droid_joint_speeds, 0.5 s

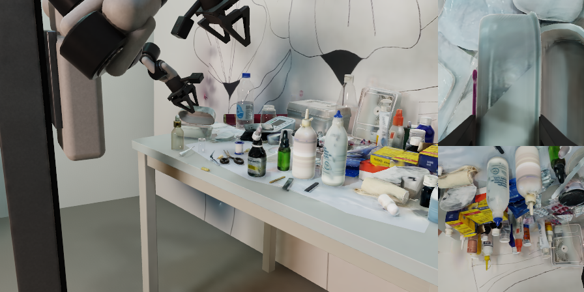R joints 51 82 115 -136 24 -66 -92, 281 -253 369, 57 1 -82, 2 100 3, 89. L joints -9 89 -26 -123 34 24 -11, 447 336 106, 58 -16 -80, -69 -62 -38, 36. Camera -205 -1116 401, 45 85 -27, 89 -46 1

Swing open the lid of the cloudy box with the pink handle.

[0.00, 0.00, 0.00, 0.00, 0.00, 0.00, 0.00, 0.01, -0.19, -0.38, 0.19, 0.54, -0.02, 0.19, -1.01, 0.66]
